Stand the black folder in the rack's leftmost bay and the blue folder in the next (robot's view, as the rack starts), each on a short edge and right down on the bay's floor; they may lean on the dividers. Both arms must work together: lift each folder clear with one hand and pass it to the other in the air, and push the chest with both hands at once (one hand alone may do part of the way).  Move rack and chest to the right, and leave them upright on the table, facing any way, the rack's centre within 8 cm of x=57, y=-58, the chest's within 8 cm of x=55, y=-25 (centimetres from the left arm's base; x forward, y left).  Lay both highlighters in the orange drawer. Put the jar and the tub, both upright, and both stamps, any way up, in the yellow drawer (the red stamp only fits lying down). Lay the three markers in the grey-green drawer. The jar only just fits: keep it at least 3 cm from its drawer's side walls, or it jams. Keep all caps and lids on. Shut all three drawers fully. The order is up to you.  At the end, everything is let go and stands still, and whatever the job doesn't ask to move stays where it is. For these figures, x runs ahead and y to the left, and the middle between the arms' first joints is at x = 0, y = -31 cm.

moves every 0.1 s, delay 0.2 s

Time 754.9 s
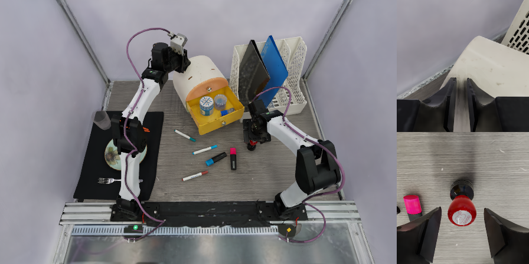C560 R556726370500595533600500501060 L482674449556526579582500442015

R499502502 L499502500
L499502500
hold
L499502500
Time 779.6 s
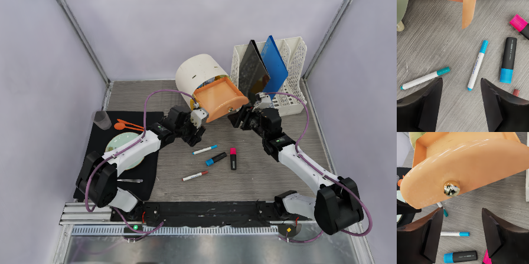C560 R533690382452528583582548531054 L493710369559568544559500419053

R550525481488504486500 L528551456491507511500
R540531489486504489500 L516548464492505512500
R520521491489501494500 L502532480495501509500
R507511493494498496500 L495521491497498506500
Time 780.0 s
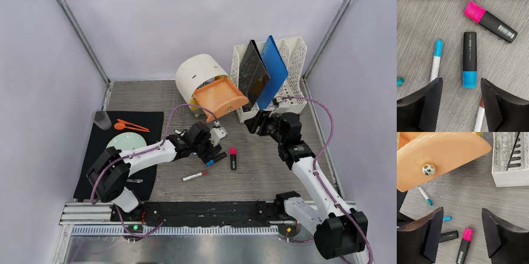C560 R549689375460534585588540525054 L508721353560574531547498412053

R500504494497497498500 L492515497498497505500
R498501496498497499500 L491513498499497505500
R498499497499497499500 L491514498499497505500
R498499498499497499500 L491514498499497505500
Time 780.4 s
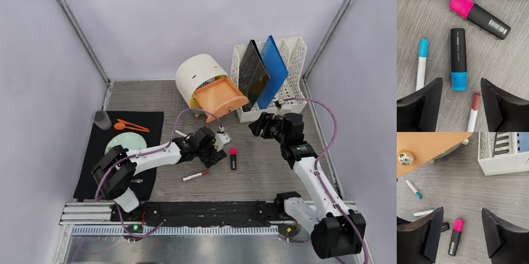C560 R553693374463541583590539520054 L510725351558576528546498411053

R498498498 L491514497498498504500
R499496500 L493512496498499504500
R500495501 L496507497
R500495502 L498502498
